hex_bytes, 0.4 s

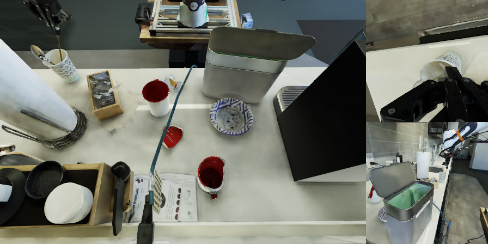R -433 366 540, -33 94 6, 92 33 -19, 4. Camera 557, 0 89 46, 100 0 0

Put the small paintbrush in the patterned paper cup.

7E783690B7FB807800FFF
